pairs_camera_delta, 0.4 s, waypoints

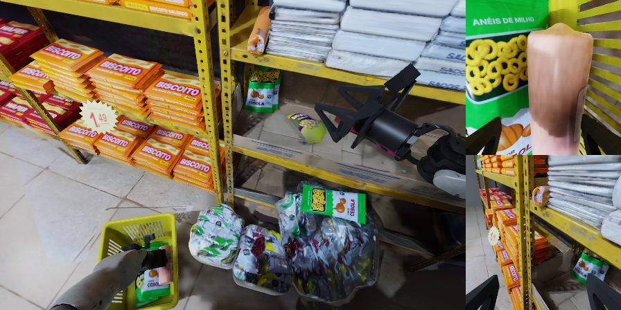R 197 -109 455, -66 -58 47, 75 -53 40, 75. L -324 468 999, 16 51 84, 97 -25 -4, 70. Base. Camera 1182, 0 -60 -80

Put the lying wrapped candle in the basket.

R: position x=+0 y=+0 z=+0 rotation rx=+0.0 ry=+0.0 rz=+0.0 grip=+1 | L: position x=+4 y=-1 z=-4 rotation rx=-0.6 ry=+0.1 rz=-0.2 grip=+1 | base forward=+0 left=+0 turn_left=+0.0
